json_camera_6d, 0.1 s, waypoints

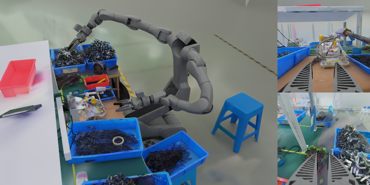R -573 -361 2032, -67 74 4, -50 -49 71, 34. L -157 102 1721, -97 20 -17, -25 -51 82, 72. Camera 1111, 0 -83 -56
{"right": {"position": [-0.573, -0.361, 2.032], "rotation": [-0.551, -0.457, -0.698, -0.498, -0.491, 0.715], "gripper": 0.034}, "left": {"position": [-0.157, 0.102, 1.721], "rotation": [-0.076, -0.834, -0.546, -0.251, -0.514, 0.820], "gripper": 0.072}}

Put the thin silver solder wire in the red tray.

{"right": {"position": [-0.573, -0.360, 2.033], "rotation": [-0.560, -0.456, -0.692, -0.490, -0.490, 0.721], "gripper": 0.034}, "left": {"position": [-0.155, 0.115, 1.726], "rotation": [-0.050, -0.827, -0.560, -0.261, -0.530, 0.807], "gripper": 0.073}}
